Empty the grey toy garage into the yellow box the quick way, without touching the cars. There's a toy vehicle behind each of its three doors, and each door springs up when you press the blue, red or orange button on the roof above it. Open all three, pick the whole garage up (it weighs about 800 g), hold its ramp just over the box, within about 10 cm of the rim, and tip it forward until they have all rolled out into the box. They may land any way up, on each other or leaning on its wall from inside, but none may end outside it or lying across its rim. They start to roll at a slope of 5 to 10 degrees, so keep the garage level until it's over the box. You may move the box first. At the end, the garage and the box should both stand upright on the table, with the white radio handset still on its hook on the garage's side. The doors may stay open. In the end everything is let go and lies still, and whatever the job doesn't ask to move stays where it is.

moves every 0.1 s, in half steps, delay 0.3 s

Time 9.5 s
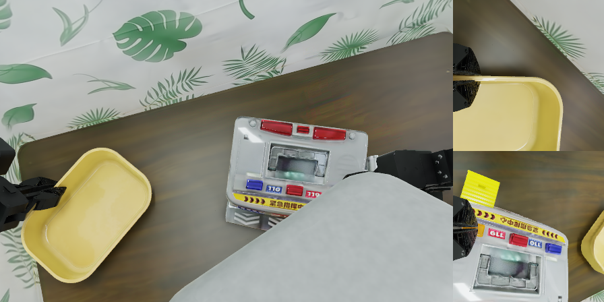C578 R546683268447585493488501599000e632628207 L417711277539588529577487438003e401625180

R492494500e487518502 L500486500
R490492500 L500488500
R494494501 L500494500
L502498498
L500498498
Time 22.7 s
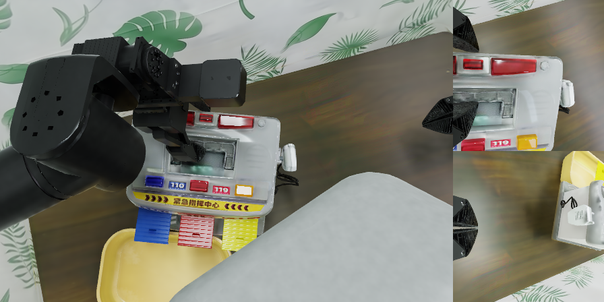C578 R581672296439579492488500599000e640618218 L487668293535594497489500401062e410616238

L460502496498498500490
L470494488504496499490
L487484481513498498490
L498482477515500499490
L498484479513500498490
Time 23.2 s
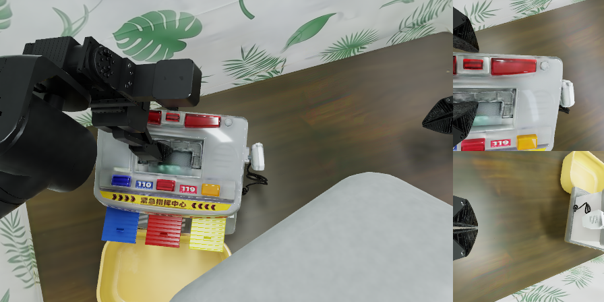C578 R581672296439579492488500599000e640618218 L476667293534594499492502400062e403614230

L497488483510500500490
L497490485510500500490
L496490487508500500490
L496490487508498500490
L498492487508498500490
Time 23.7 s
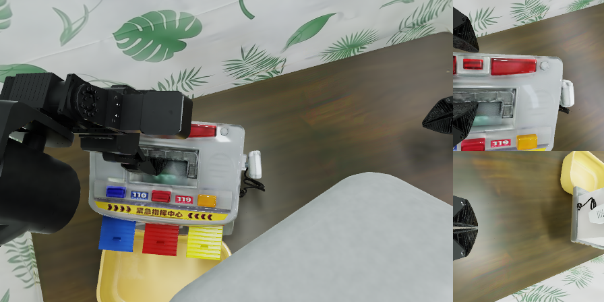C578 R581672296439579492488500599000e640618218 L476663288535593509491513401062e399613223

L499492485508500500490
L496492487508500500490
L496494487508500500490
L497494485508498500490
L497492485508500500490
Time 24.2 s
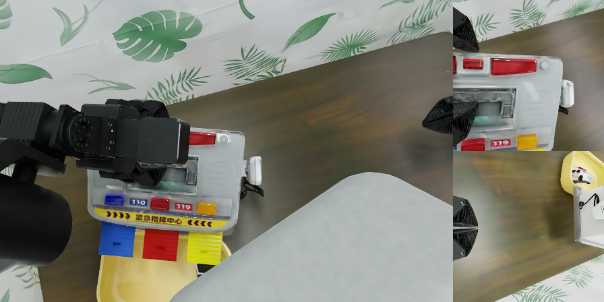C578 R581672296439579492488500599000e640618218 L475660285536592516491521403062e397612217

L498496491
hold
hold
hold
hold
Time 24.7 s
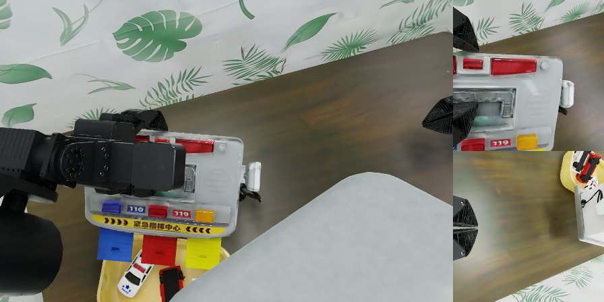C578 R581672296439579492488500599000e640618218 L475659283536591521491525404062e395611213

hold
hold
L519502506498500500490
L539504510494500501490
L560506514492502500490
L570506518492504500490
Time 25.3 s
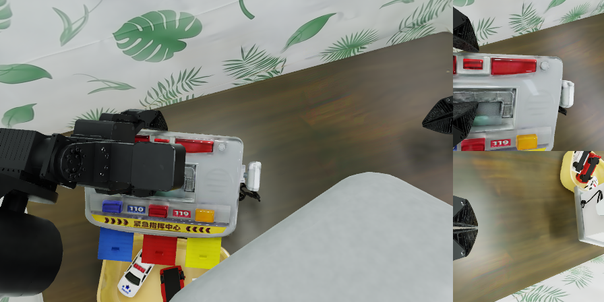C578 R581672296439579492488500599000e640618218 L476659283536591521492525404062e397612216

L566506517492504500490
L564510515492502500490
L566514515492502500490
L563512510492502500490
L563514512491502502490
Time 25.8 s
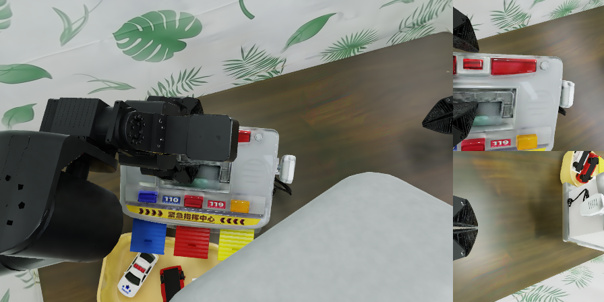C578 R581672296439579492488500599000e640618218 L491661288536592514491519402062e407615234

L567518513491502502490
L561518510492502500490
L560524508492502500490
L561530510491502502490
L558530507491502502490
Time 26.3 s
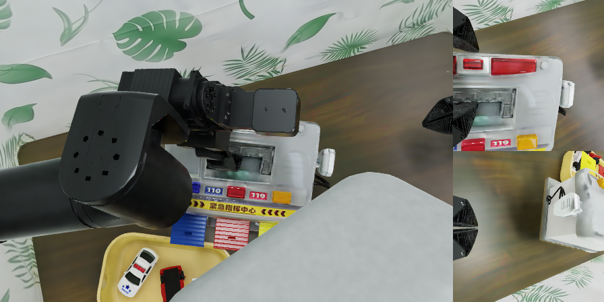C578 R581672296439579492488500599000e640618218 L508665291536593507489511401062e421617248

L554534507491500502490
L556542505492500500490
L551542500492502500490
L543550498492502500490
L541558500492502500490
